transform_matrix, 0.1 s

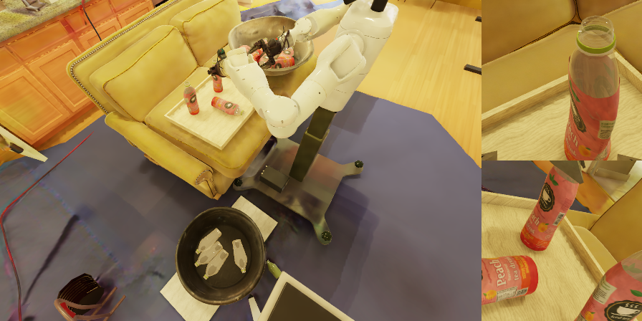R 438 -4 413, 59 73 -34, 80 -44 41, 84. L 546 164 427, 67 -43 -61, -57 -82 -4, 55. Camera -50 938 1127, 28 -44 -85, -86 -50 -2
right matrix: -0.150 0.797 0.585 0.438 0.515 -0.442 0.734 -0.004 0.844 0.411 -0.344 0.413; gripper: 0.084
left matrix: 0.483 -0.565 0.669 0.546 -0.373 -0.824 -0.427 0.164 0.792 -0.043 -0.608 0.427; gripper: 0.055

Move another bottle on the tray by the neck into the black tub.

right matrix: -0.170 0.792 0.586 0.443 0.500 -0.443 0.744 0.004 0.849 0.419 -0.321 0.412; gripper: 0.085
left matrix: 0.480 -0.588 0.651 0.560 -0.379 -0.808 -0.450 0.150 0.791 -0.031 -0.611 0.432; gripper: 0.056
